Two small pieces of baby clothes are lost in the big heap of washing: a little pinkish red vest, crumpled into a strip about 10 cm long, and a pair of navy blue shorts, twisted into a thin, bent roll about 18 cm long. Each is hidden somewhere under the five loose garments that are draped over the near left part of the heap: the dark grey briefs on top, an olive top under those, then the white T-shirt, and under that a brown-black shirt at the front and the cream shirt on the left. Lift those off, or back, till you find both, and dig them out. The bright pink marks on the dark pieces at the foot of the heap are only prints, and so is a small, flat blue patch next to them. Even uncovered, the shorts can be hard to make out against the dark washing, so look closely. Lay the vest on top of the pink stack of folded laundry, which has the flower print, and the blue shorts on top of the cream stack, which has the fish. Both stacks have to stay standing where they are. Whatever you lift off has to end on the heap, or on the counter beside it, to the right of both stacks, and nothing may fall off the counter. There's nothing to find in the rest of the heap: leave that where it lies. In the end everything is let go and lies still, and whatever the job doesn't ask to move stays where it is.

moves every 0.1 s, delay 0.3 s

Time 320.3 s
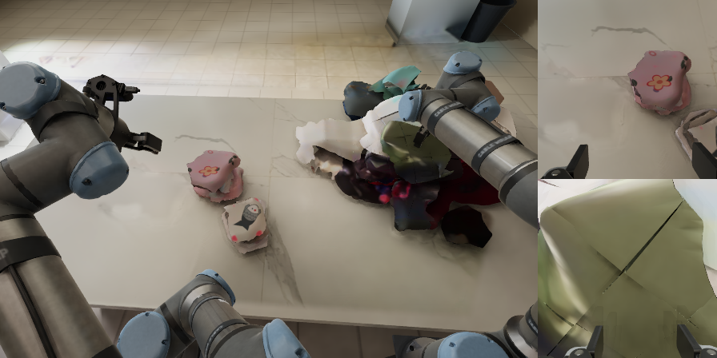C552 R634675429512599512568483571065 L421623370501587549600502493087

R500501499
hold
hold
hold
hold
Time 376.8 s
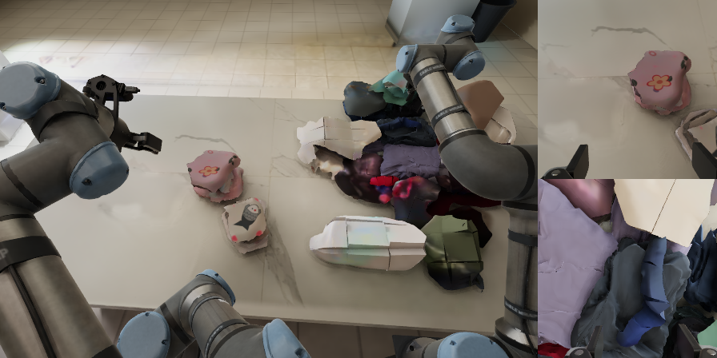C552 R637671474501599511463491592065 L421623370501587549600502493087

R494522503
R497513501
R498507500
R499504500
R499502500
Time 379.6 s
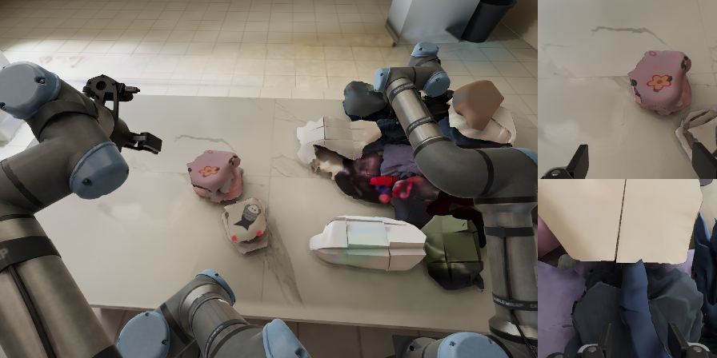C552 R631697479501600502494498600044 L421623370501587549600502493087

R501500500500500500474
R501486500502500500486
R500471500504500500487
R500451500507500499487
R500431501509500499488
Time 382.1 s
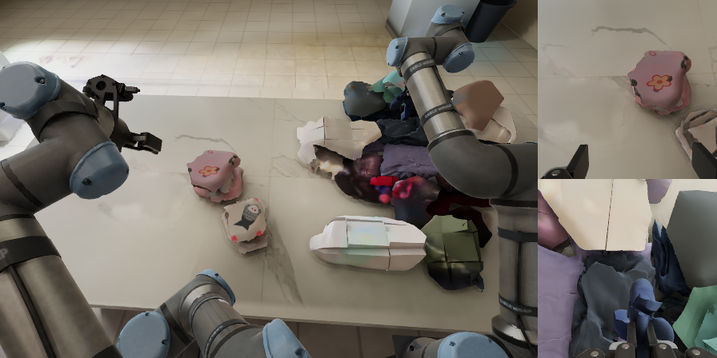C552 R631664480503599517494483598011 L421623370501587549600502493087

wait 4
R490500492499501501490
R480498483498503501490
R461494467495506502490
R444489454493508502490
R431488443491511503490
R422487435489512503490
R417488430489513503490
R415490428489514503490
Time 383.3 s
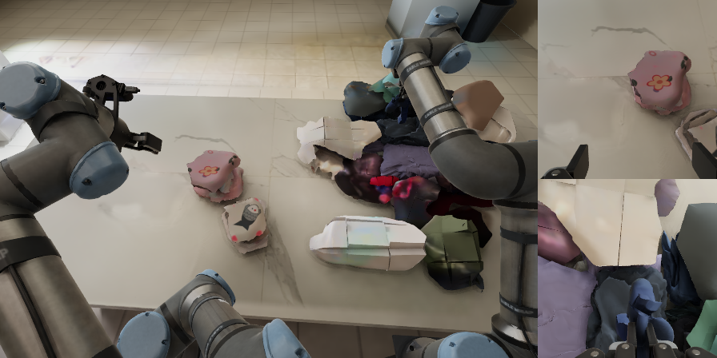C552 R623664474502599513499487599011 L421623370501587549600502493087

R414493427492516502490
R414496427494518501490
R414500427497520501490
R414503428499521500490
R414506428500522500490
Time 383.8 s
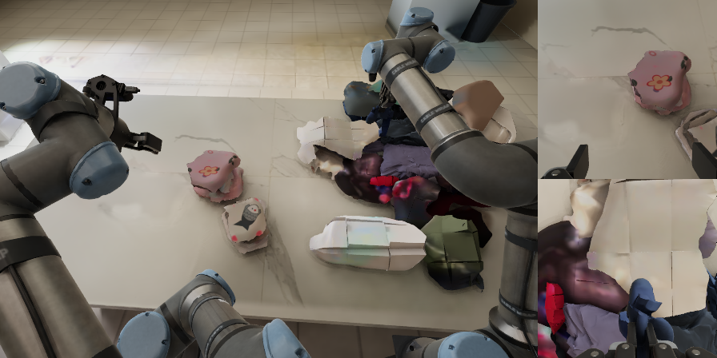C552 R598661454500600502513498599011 L421623370501587549600502493087

R414507428500523500490
R414508428500523500490
R415508428500523500490
R415508428500523500490
R415508428500522500490
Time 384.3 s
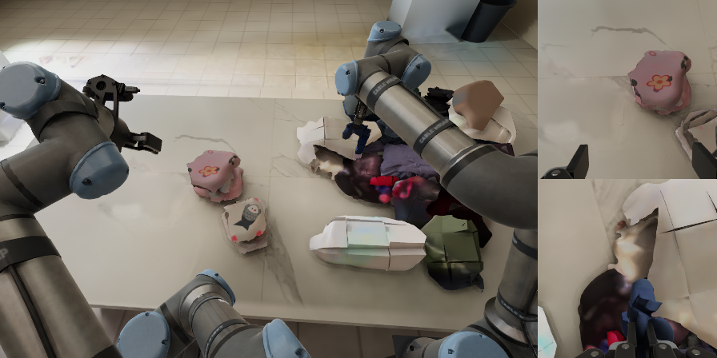C552 R572663433500600500535500594011 L421623370501587549600502493087

R415509428500522500490
R414509428500522500490
R414509428500523500490
R414509428501523500490
R414508428501523501490
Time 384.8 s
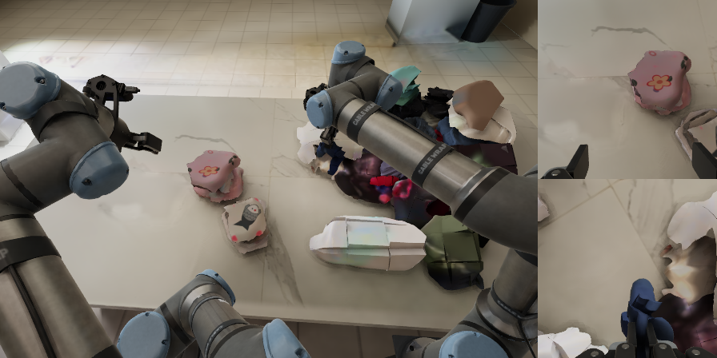C552 R545666413500600500556500583011 L421623370501587549600502493087

R414508428501523501490
R414508428500523500490
R414508428500522500490
R417511430500522500490
R420513433500521500490
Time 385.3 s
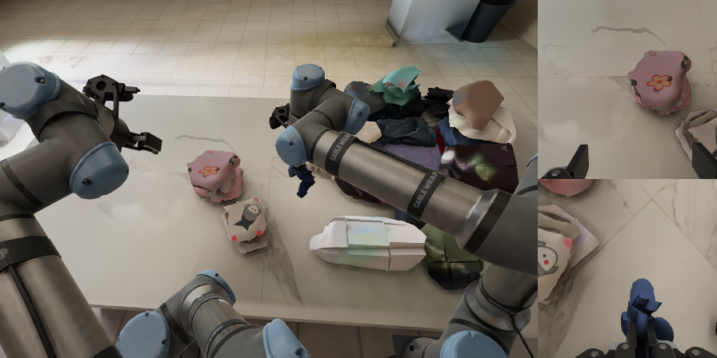C552 R519669392500600500574500567011 L421623370501587549600502493087

R428522439500516500490
R435528445500511500490
R445534460500506500490
R453537473500503500490
R463536493
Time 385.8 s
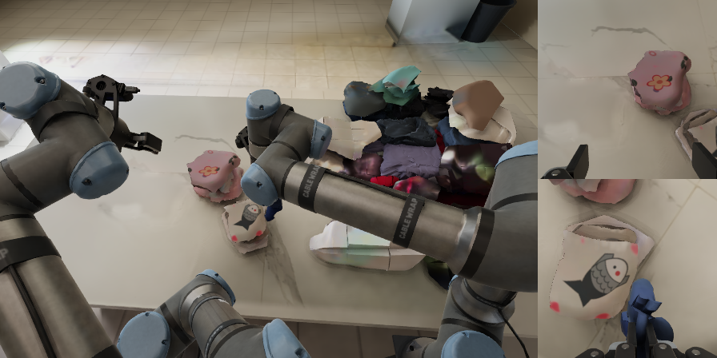C552 R494672372500600500587500549011 L421623370501587549600502493087

R470534508
R475532520
R477530527
R482530527
R485530525
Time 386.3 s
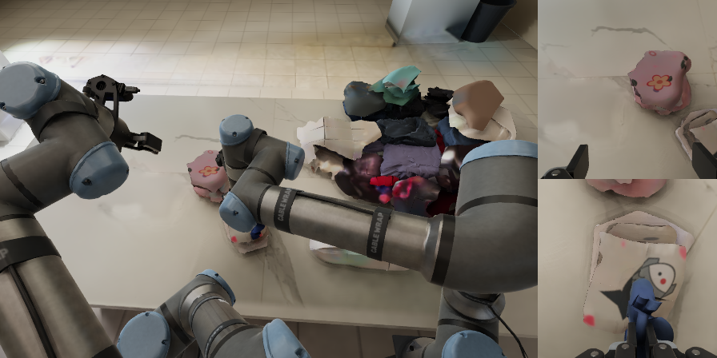C552 R480683366500600500589500546011 L421623370501587549600502493087

R490530517
R494529510
R497522505
R499515502
R501510501500500499540
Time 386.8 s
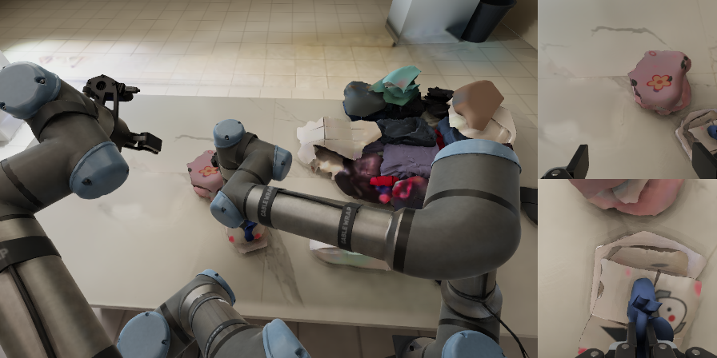C552 R475692373500600500589500546011 L421623370501587549600502493087

R501506500500500499540
R501504500500500499540
R501503500500500500540
R501502500500500500540
R500502500500500500529
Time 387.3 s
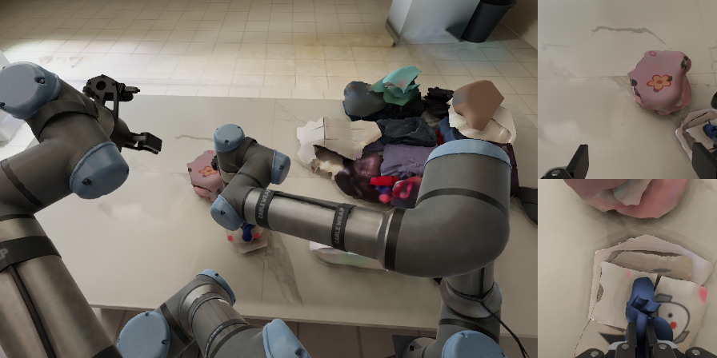C552 R475695374500600500589500546016 L421623370501587549600502493087

R500501501500500500515
R500500501500500500515
R500500501500500500505
hold
hold
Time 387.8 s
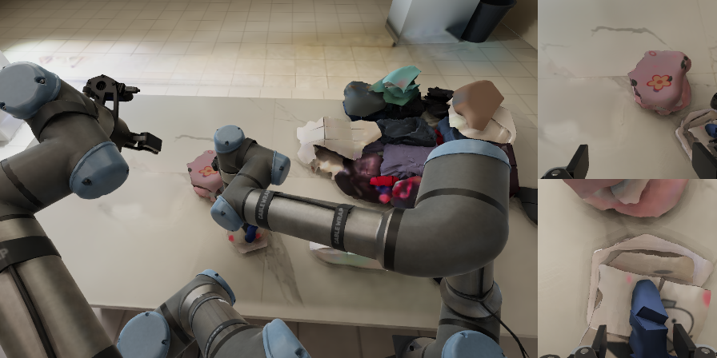C552 R475696374500600500589500546062 L421623370501587549600502493087

hold
hold
hold
hold
hold
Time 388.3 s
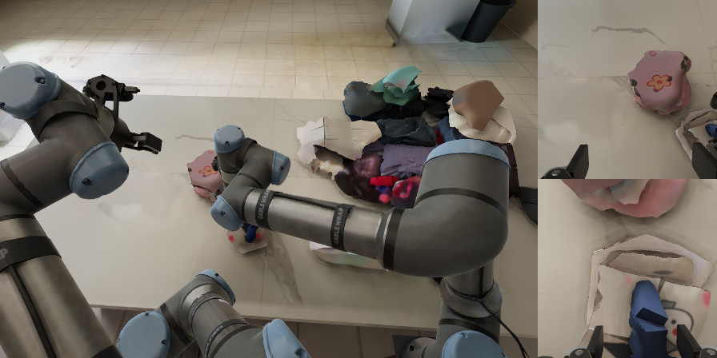C552 R475696374500600500589500546065 L421623370501587549600502493087

R500487499
R500474499
R511455503500498500500
R521439506500496500500
R546448515500489500500
R567462522500483500500
R584479528500479500500
R596493531500476500500
R601500533500475500500
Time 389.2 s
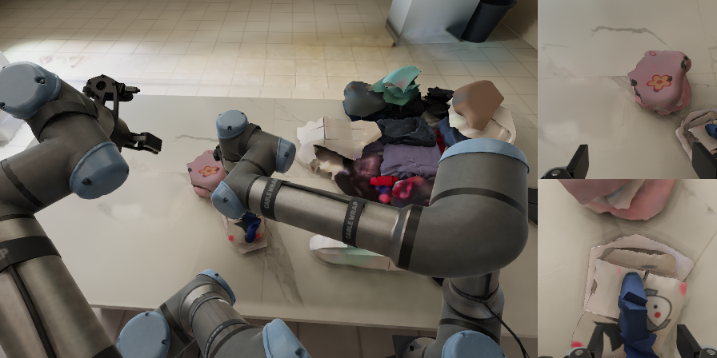C552 R480685376501600500587499549065 L421623370501587549600502493087

R603504534500475501500
R604506534500474501500
R604507534500474501500
R604507533500474500500
R604507533500474500500
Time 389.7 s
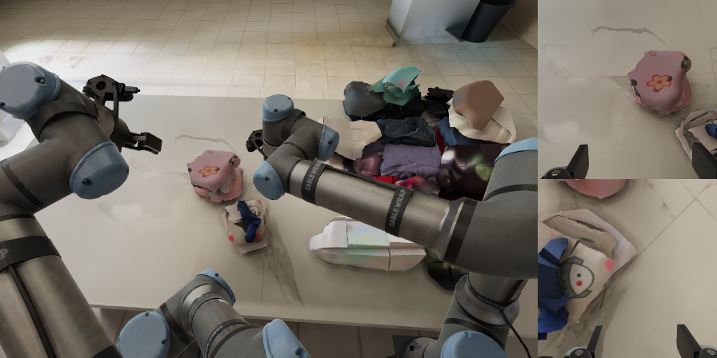C552 R508682385501600500573499569065 L421623370501587549600502493087

R604507533500475500500
R604507534500475500500
R604508534500475500500
R604508534500474500500
R605508534500474500500
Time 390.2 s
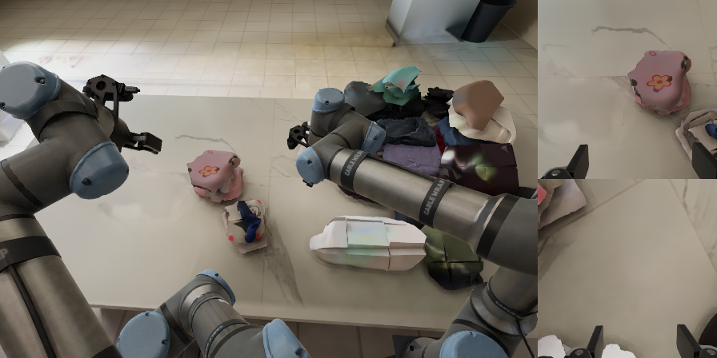C552 R539684395501600500552500586065 L421623370501587549600502493087

R605508534500474500500
R605508534500474500500
R605509534500475500500
R601512533500474500500
R597515532500474500500
